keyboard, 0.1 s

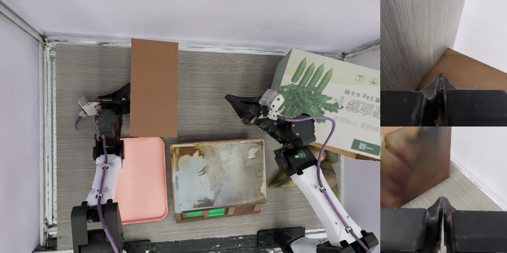R 223 637 75, -78 16 61, 62 2 79, 0. L -81 821 129, 3 44 90, -11 -89 44, 0. Camera 852, 17 99 -1, 99 -17 0

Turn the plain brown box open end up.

R> a1 L> d11 r1 w1
